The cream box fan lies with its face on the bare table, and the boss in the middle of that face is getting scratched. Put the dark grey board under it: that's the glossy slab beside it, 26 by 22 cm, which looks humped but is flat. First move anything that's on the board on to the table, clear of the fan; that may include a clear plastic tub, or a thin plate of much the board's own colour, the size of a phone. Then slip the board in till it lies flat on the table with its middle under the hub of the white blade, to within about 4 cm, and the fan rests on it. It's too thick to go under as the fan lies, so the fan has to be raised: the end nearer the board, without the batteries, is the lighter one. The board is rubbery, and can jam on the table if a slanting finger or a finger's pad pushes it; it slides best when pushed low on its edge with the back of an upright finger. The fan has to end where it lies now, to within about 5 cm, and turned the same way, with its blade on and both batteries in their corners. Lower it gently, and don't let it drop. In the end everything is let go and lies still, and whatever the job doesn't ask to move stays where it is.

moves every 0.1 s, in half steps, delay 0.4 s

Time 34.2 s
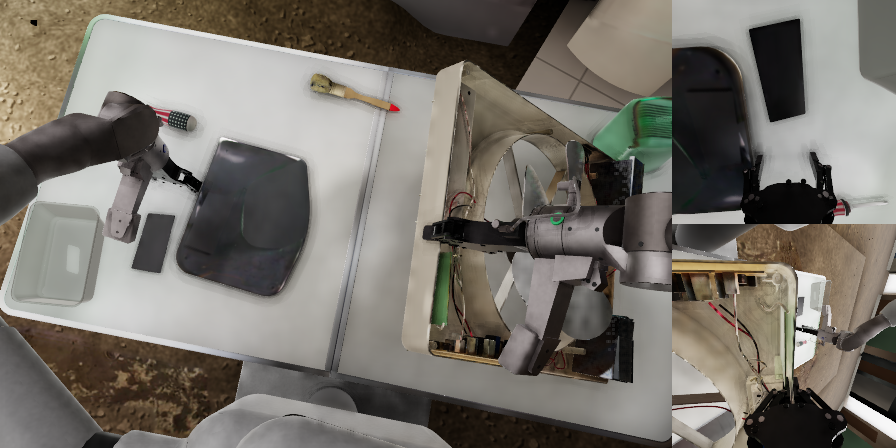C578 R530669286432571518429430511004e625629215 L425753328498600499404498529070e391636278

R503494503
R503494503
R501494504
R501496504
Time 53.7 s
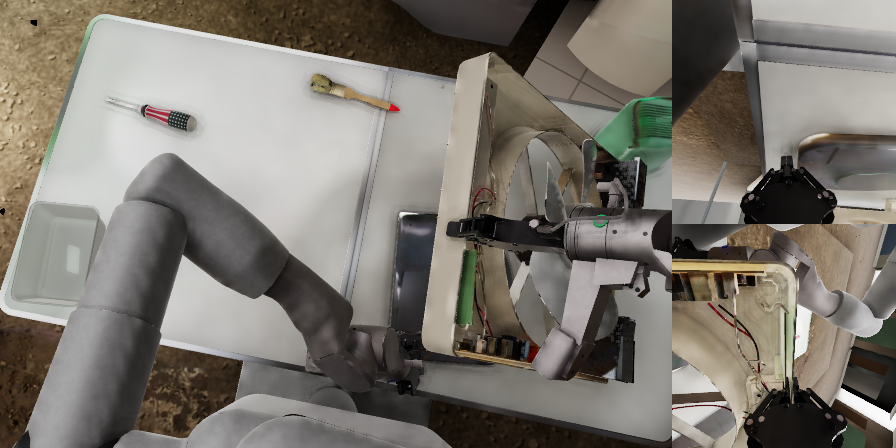C578 R534665287430568521433427511003e626630209 L536755244540591489508508599000e451657293

L502498533
L504498550
L503498565
L504500569
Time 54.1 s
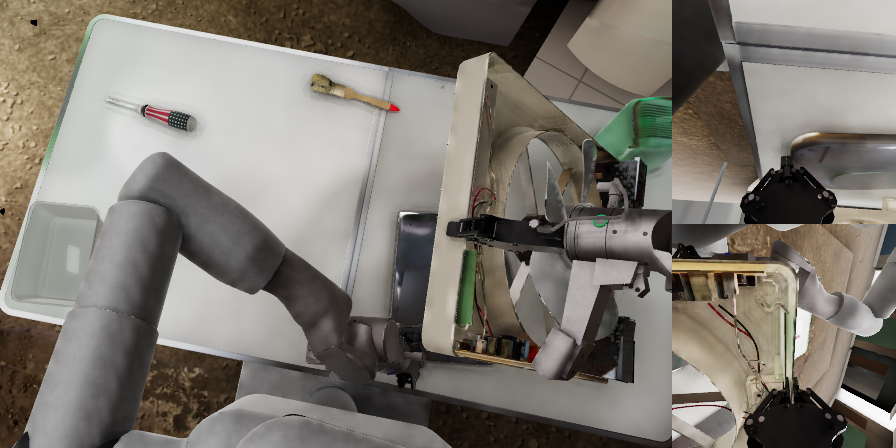C578 R534665287430568521433427511003e626630209 L536754247540591488509510599000e449657294

L502500561
L501500549e484498502
L501500547e484502502
L500504543
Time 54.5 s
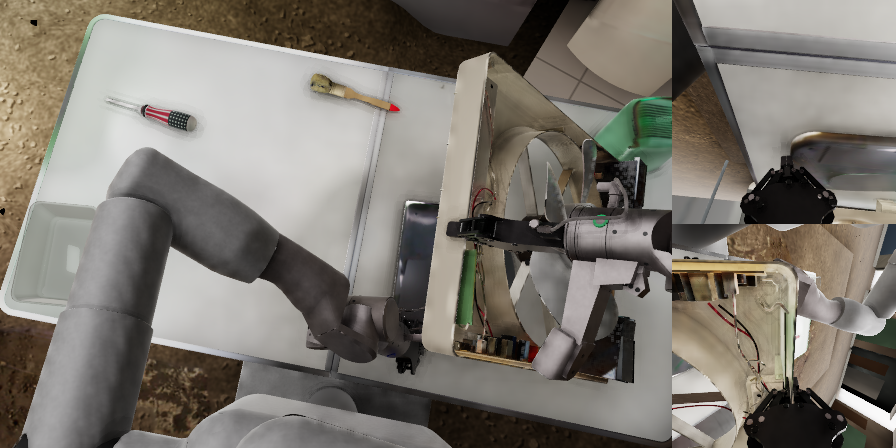C578 R534665287430568521433427511003e626630209 L536754255540591487509510599000e447655294

L499504529
L499492523
L500480516
L500482502
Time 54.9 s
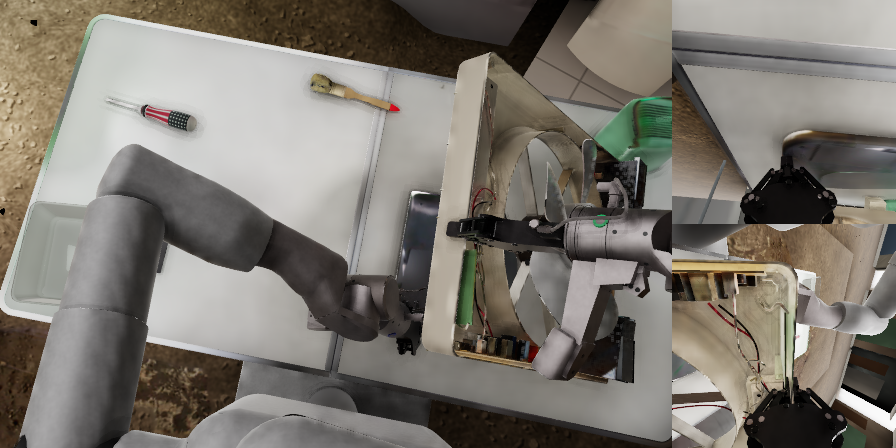C578 R534665287430568521433427511003e626630209 L537753260540591487509510599000e445654295

L501490496
hold
hold
hold
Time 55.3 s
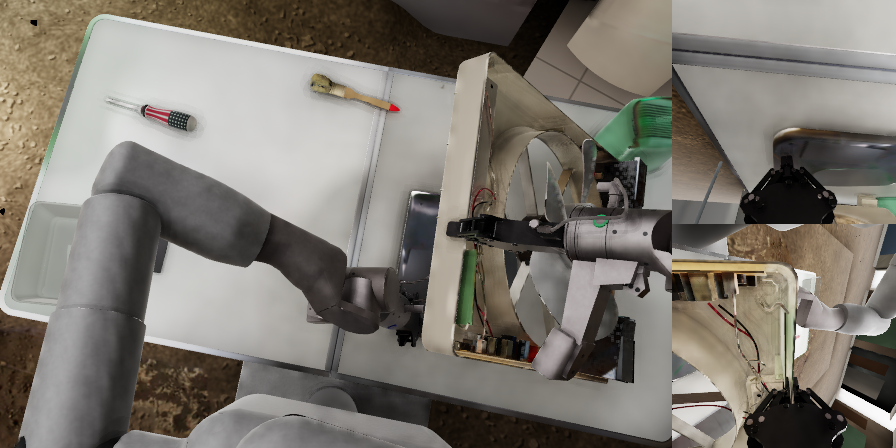C578 R534665287430568521433427511003e626630209 L537751263540591489508508599000e444653295

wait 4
L504500481
L508500463
L511506450
L510514455
L506522472
L501526487
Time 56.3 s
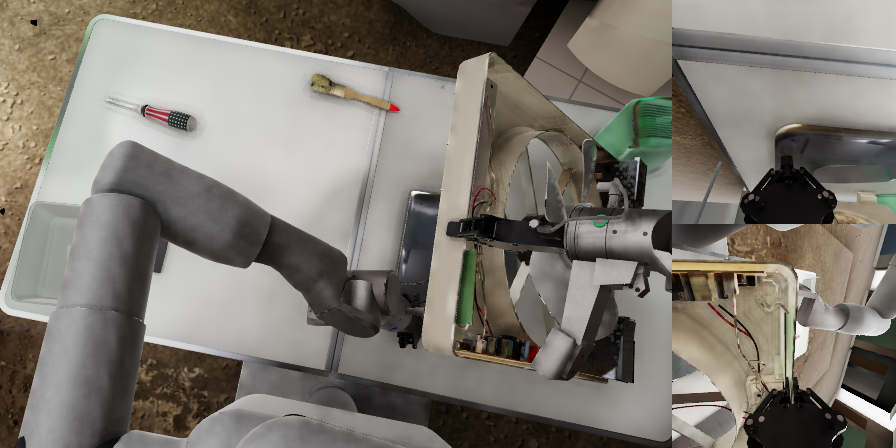C578 R534665287430568521433427511003e626630209 L538751259540591490508507599000e446654295

L499520504e494520493
L499510506e490516494
L501502514
L501498520
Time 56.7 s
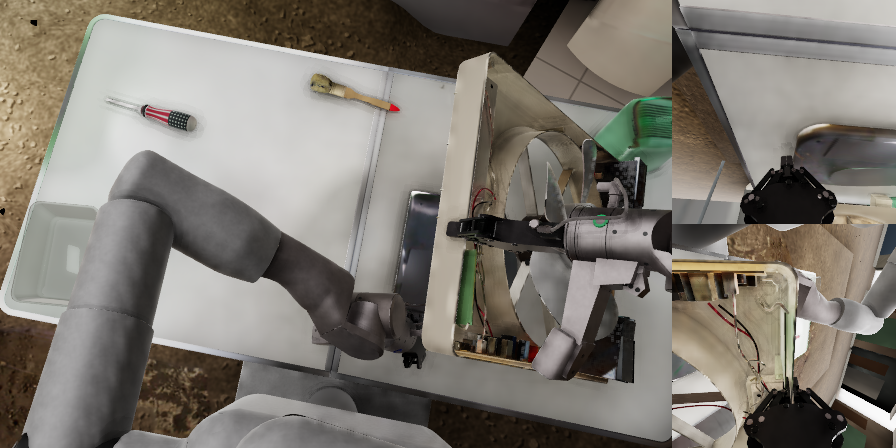C578 R534665287430568521433427511003e626630209 L539754255540591490509508599000e447658293

L500498527
L502500533
L503500538
L503500540
